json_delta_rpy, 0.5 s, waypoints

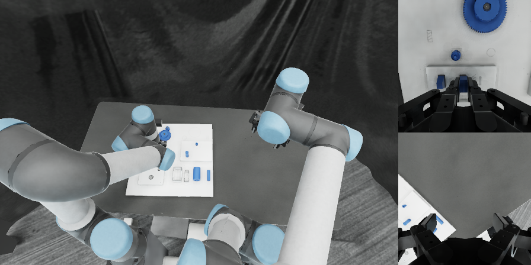R 332 -250 311, 1 1 -100, -66 -75 -1, 85. L 406 194 41, -1 -1 -100, 2 -100 1, 11. Camera -114 -31 1032, 54 2 -84, 4 -100 0

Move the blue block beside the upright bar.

{"right": {"position": {"x": 0.0, "y": 0.0, "z": -0.1}}, "left": {"position": {"x": 0.0, "y": -1.1, "z": -2.2}, "rotation": {"roll": 0.6, "pitch": -0.5, "yaw": 0.0}, "grip": 0.03}}
